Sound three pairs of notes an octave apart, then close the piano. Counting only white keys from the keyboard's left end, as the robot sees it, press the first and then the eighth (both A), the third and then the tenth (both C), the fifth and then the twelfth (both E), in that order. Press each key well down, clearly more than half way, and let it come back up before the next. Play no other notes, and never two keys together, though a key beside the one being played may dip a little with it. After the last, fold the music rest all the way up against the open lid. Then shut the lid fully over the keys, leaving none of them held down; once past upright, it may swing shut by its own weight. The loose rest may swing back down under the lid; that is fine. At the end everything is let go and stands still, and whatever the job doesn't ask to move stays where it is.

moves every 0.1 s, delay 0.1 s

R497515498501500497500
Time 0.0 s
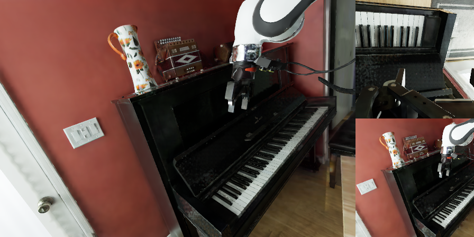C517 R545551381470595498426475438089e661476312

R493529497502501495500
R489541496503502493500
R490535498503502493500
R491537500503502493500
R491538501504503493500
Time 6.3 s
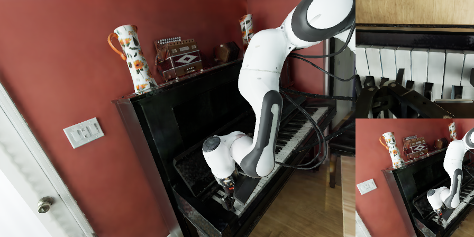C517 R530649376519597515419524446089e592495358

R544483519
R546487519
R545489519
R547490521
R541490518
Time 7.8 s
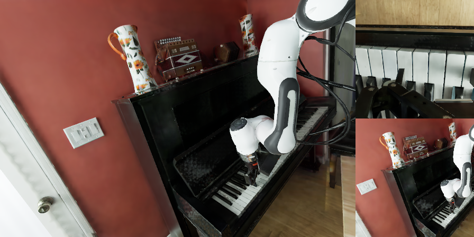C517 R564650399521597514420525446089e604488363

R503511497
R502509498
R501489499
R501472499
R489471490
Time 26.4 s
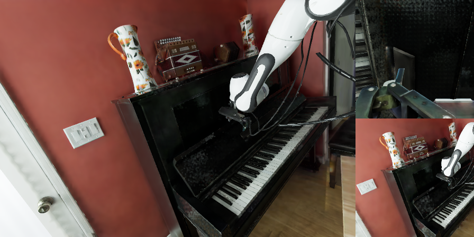C517 R569609467495594533447469579089e616482362

R515508481491499494500
R523506469489499493500
R532504457487499491500
R533504455487499492500
R540500445485499490500
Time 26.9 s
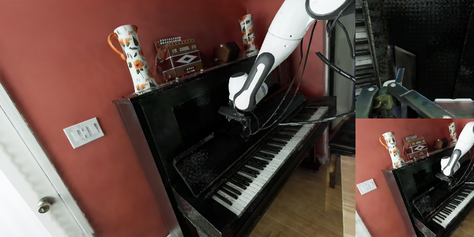C517 R569608466497595531446472579089e617482361

R546497436483499489500
R544500439484499490500
R543503439485500491500
R544502438483500490500
R546499435481500488500
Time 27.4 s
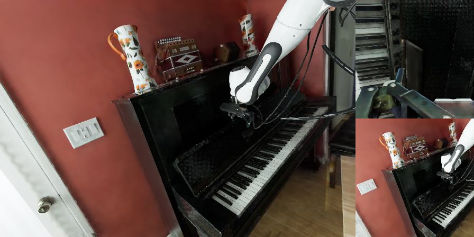C517 R574602460501597525445479581089e622478356

R542503441482500489500
R543502440481499487500
R543500440479499486500
R544499438477499485500
R544498439476499484500
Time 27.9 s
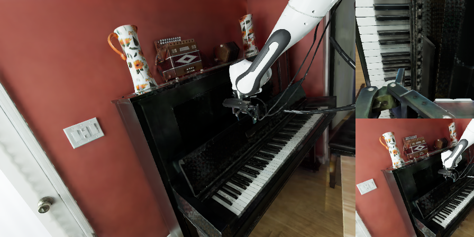C517 R581596450508599514445493583089e628475350

R542502442477498485500
R539505447479498486500
R535508452482498488500
R531510457485498490500
R525498466491498494500
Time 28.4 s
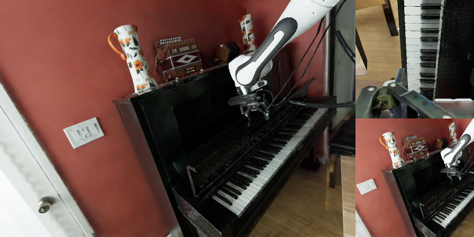C517 R591592435521598494446516582089e633474346

R519484473496498497500
R512463483502498502500
R507447489506498505500
R505456491505499504500
R504472491503499503500
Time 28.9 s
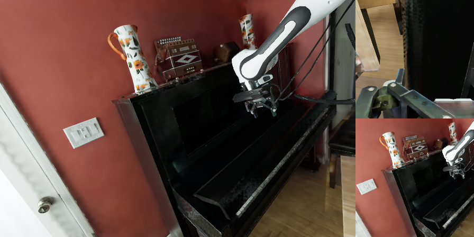C517 R596585429522597493445518581089e638473340

R504489492
R503498494
R503501497
R502501498
hold
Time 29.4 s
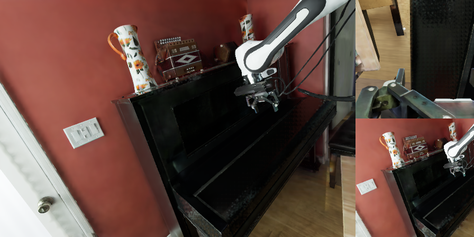C517 R596580427519598495444515581089e644472335

hold
R502499501
hold
hold
hold
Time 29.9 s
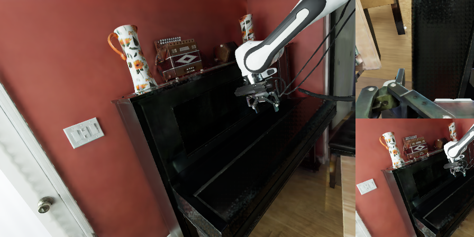C517 R597580427520598495444515581089e644472335

hold
hold
hold
hold
hold
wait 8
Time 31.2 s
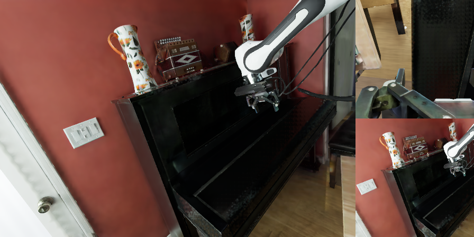C517 R597580427520598495444516581089e643472335

done
